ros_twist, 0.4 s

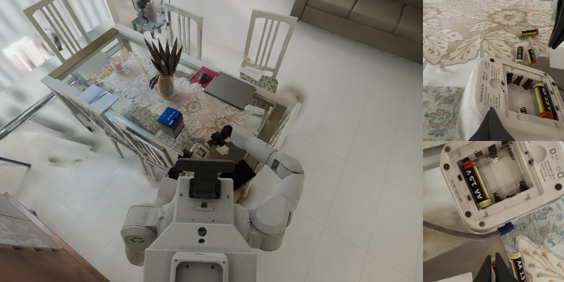R 584 -21 77, -12 50 -86, 77 60 25, 3. L 516 113 79, 84 -43 -34, -46 -89 0, 0. Camera -101 -11 1387, 48 0 -88, 3 -100 2

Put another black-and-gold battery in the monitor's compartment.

right_twist: {linear: {x: 0.091, y: -0.074, z: 0.016}, angular: {x: -0.15, y: 0.08, z: -0.65}}
right_gripper: {position: 0.004}
left_twist: {linear: {x: 0.000, y: 0.000, z: 0.000}, angular: {x: 0.00, y: 0.00, z: 0.00}}
left_gripper: {position: 0.000}
